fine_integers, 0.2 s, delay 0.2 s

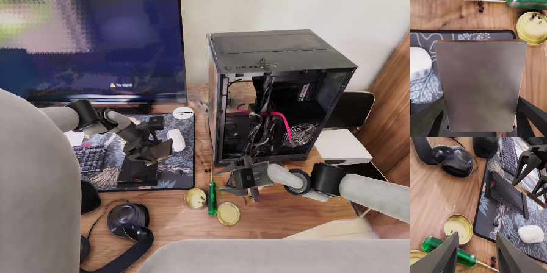R 359 22 146, 10 89 -44, 82 18 54, 38. L 491 225 110, -1 -53 -85, -100 -3 2, 70. Base. Camera 64 60 616, 70 0 -71, 0 -100 0
35865,2182,14626,-11666,-20510,-13478,3759,49125,22456,10976,19292,-18680,5303,6954,0,0,0

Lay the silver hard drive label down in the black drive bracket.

36039,1983,13650,-11279,-22934,-12600,3771,52549,25844,9915,20639,-19780,3473,5800,0,0,4
